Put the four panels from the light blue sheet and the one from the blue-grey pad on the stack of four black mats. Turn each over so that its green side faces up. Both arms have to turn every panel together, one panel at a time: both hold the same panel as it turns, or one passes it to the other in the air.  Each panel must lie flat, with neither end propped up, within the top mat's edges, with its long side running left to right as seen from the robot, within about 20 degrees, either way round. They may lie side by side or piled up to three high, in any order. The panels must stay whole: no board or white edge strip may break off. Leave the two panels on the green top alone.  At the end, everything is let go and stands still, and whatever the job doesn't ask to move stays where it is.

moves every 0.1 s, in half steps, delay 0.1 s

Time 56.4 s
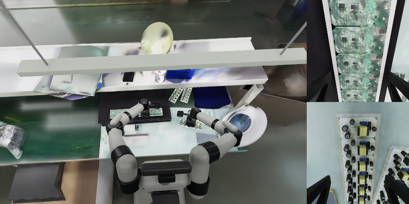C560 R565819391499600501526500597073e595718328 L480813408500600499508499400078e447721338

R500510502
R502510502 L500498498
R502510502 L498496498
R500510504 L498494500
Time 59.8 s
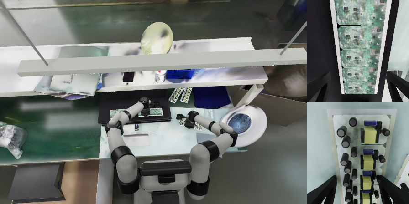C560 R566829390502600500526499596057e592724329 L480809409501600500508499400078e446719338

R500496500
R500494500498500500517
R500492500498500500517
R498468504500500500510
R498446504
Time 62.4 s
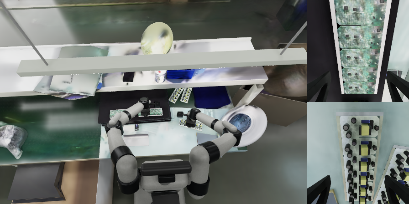C560 R566820391501600500526499597073e594718328 L480809409500600499508499400078e446719338

R498510502
R498510504
R500510504502502502500
R498514502
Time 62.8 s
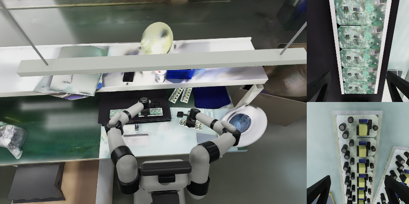C560 R566821391501600501526499597073e594719329 L480809409500600499508499400078e446719338

R498514500
R496512500
R496510502
R498512502
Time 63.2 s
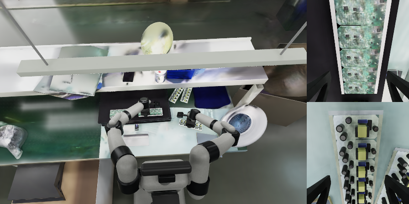C560 R566824391501600501527499596073e593721329 L480809409500600499508499400078e446719338

R498514500
R498516500
R496516500
R498510500
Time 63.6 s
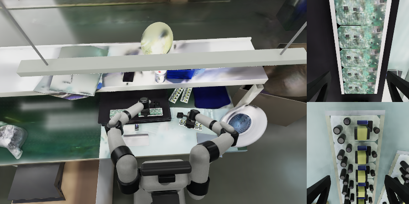C560 R566826392501600501527499596073e593723329 L480809409500600499508499400078e446719338

R498508500
R498510502
R498510500
R498510498
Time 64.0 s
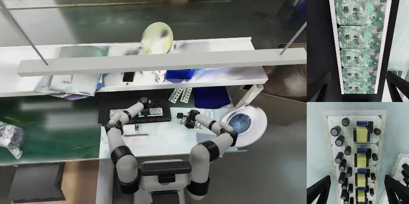C560 R566828392501600501527499596073e592724329 L480809409500600499508499400078e446719338

R498508500
R498508500
R498508500
R498508502
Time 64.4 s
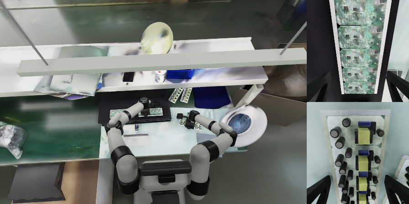C560 R566829391501600501527499596073e592725329 L480809409500600499508499400078e446719338

R498510502
R500500500
R500500500
hold
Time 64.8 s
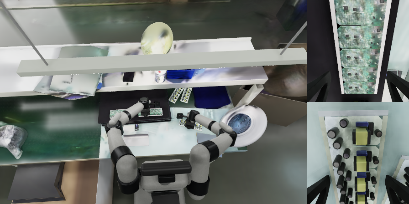C560 R566829392500600501527499596075e592725330 L480809409500600499508499400078e446719338

hold
R498502500500500500483
R500502500500500500483
R500502500500500500492
hold
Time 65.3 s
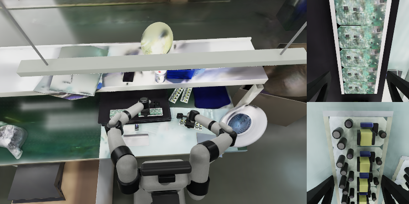C560 R566829392500600501527499596063e592725329 L480809409500600499508499400078e445719338

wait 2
R498482498500500500506 L495484492502500494500
R496462498 L491470483501500490500
R486438497501498510500 L483466483503500482500
R484422501503498518500 L475472486504498476500
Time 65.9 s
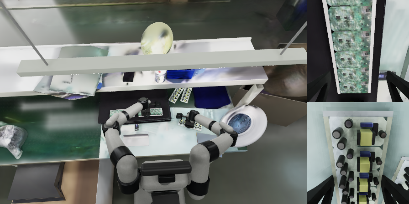C560 R564826391499600501526499597063e593723329 L482805406506600499506499400078e441717336

R492436499501498516500 L483482489504498476500
R484442497502498524500 L487484485502498474500
R470442492502496534500 L492486473500500466500
R467440488504494538500 L488482471502500462500
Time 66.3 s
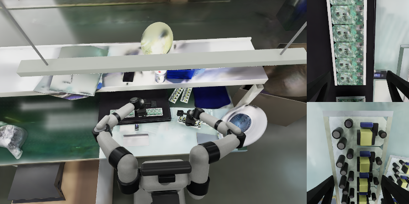C560 R560815391483599503523501597063e599716324 L480800403524597501506499400078e431715330

R469446486502494536500 L480484473504498464500
R459450483502494536500 L486488467502498464500
R453452481500494538500 L490488467502498464500
R447452481502494538500 L490486467502498464500
